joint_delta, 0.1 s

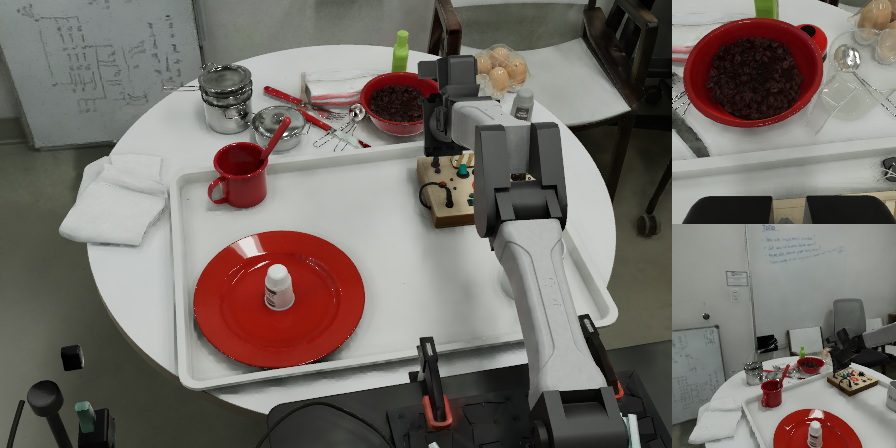R joints -7 171 143 -14 0 0, 669 -80 65, 73 -8 -68, -12 -99 0, 0. Camera -277 288 947, 67 -13 -73, -20 -98 0

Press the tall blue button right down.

R499515508483497500500
